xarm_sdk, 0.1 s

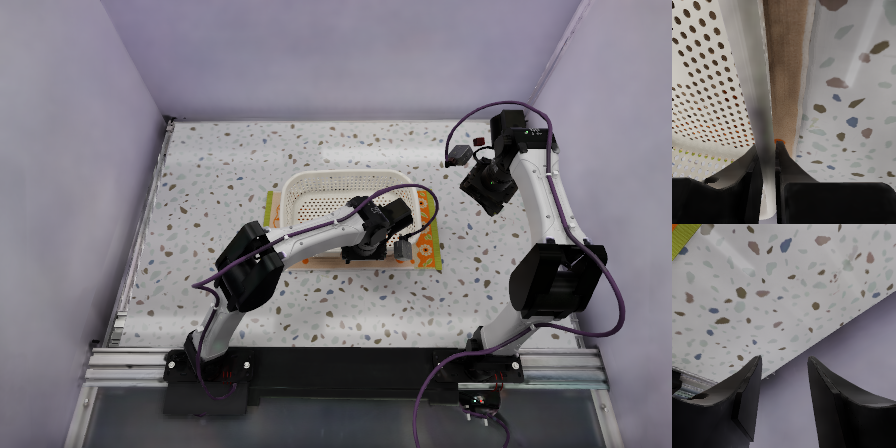R 330 -347 190, 19 -3 -98, 76 -63 17, 39. L 259 -9 79, 21 4 -98, -98 -2 -21, 10. Camera -138 9 980, 47 1 -88, 0 -100 -1
right.set_servo_cartesian([329.9, -346.9, 190.0, 170.4, -5.7, 51.0])
right.set_gripper_position(386)
left.set_servo_cartesian([259.5, -9.2, 78.5, -168.0, 1.7, -88.3])
left.set_gripper_position(94)

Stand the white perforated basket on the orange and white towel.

right.set_gripper_position(395)
left.set_servo_cartesian([259.4, -16.5, 68.3, -169.0, 0.9, -89.4])
left.set_gripper_position(0)
